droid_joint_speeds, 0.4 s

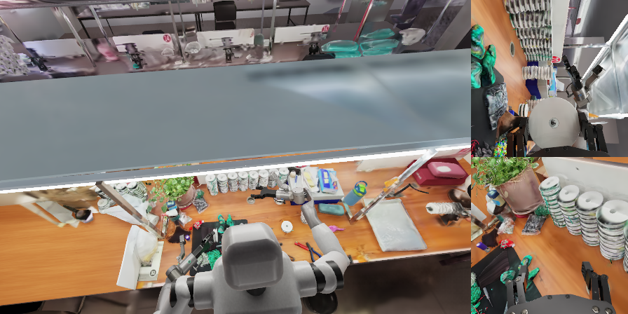R joints 18 35 -19 -89 36 37 46, 493 -93 217, 39 84 -36, 79 -51 -34, 72. L joints 47 31 -9 -110 -104 40 -26, 278 167 160, 68 -73 -7, 10 0 100, 67. Camera -80 50 1267, 63 -4 -77, -9 -100 -3

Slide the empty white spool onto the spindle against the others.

[0.14, 0.49, 0.18, 0.19, -0.82, 0.13, 0.43, 0.00, 0.00, 0.00, 0.00, 0.00, 0.00, 0.00, 0.00, 0.25]
